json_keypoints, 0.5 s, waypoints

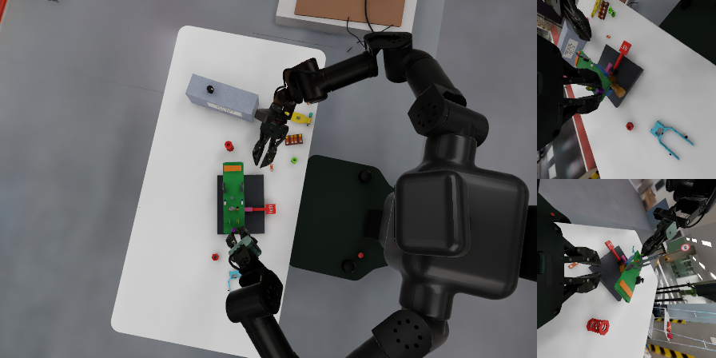R 428 -108 76, 19 86 -48, 88 -36 -30, 15. L 457 142 120, 38 -29 -88, 60 80 -1, 14. Camera 368 57 1193, 2 -11 -99, -98 -22 1
{"right": {"points": [405.1, -210.8, 133.2, 412.2, -101.4, 81.3, 443.2, -114.0, 70.9]}, "left": {"points": [411.5, 177.2, 225.5, 467.4, 155.9, 120.1, 447.0, 128.6, 120.4]}}

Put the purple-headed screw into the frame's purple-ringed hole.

{"right": {"points": [405.0, -210.7, 133.1, 412.1, -101.4, 81.1, 443.2, -114.0, 70.7]}, "left": {"points": [429.3, 192.4, 226.1, 467.9, 149.0, 120.6, 451.0, 138.2, 120.8]}}
